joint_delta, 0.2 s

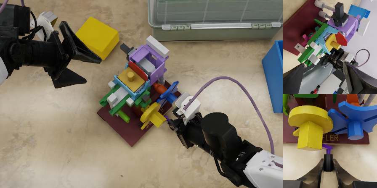R joints 41 79 15 37 -4 -3, 236 -78 49, 60 64 -48, 73 -69 0, 16. L joints -6 92 73 -42 44 -45, 332 139 198, 27 -72 -65, 33 -56 76, 76. Camera 1 1 849, 38 1 -93, 0 -100 -1

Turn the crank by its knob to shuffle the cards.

R530520486534532527484 L500500500500500500501
